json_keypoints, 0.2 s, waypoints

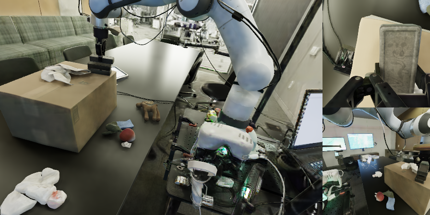R 743 -156 356, 1 -1 -100, -34 94 -1, 52. Camera 199 652 664, 15 -83 -53, -95 -28 16
{"arm": {"points": [741.4, -155.6, 476.1, 755.3, -190.1, 356.5, 730.8, -122.6, 355.7]}}

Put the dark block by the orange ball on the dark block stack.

{"arm": {"points": [752.7, -150.8, 468.8, 762.1, -164.2, 348.8, 750.7, -134.2, 348.9]}}
